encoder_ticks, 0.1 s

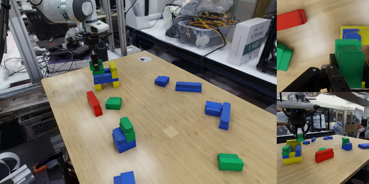R joints 35 22 5 -111 -4 133 61, 476 396 142, -1 -1 -100, 34 94 -1, 32. Camera 222 -383 512, 44 71 -56, 83 -55 -5
2449,2296,2103,788,2008,3561,2745,32

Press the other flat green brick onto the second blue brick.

2453,2341,2104,825,2009,3575,2751,0
